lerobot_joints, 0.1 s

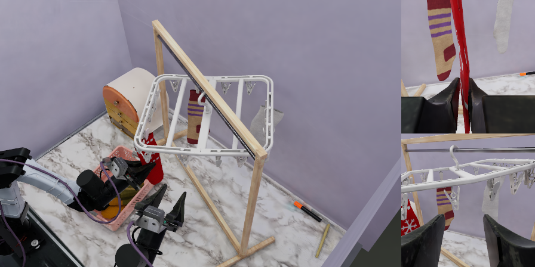R joints 15 44 54 15 -3 1, 282 -214 486, 85 29 43, 33 -95 0, 50. L joints -53 99 56 69 -41 18, 384 0 311, 94 -16 32, -16 -99 -3, 12. Camera -86 -638 1371, 48 43 -76, 67 -74 0
{"right_j1.pos": 14.8, "right_j2.pos": 43.6, "right_j3.pos": 54.3, "right_j4.pos": 15.0, "right_j5.pos": -3.2, "right_j6.pos": 1.3, "right_grip.pos": 56, "left_j1.pos": -52.9, "left_j2.pos": 99.4, "left_j3.pos": 55.5, "left_j4.pos": 68.9, "left_j5.pos": -40.7, "left_j6.pos": 17.9, "left_grip.pos": 13}

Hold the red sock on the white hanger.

{"right_j1.pos": 14.8, "right_j2.pos": 43.6, "right_j3.pos": 54.3, "right_j4.pos": 15.0, "right_j5.pos": -3.2, "right_j6.pos": 1.3, "right_grip.pos": 56, "left_j1.pos": -54.1, "left_j2.pos": 99.5, "left_j3.pos": 56.5, "left_j4.pos": 68.7, "left_j5.pos": -41.5, "left_j6.pos": 18.5, "left_grip.pos": 0}
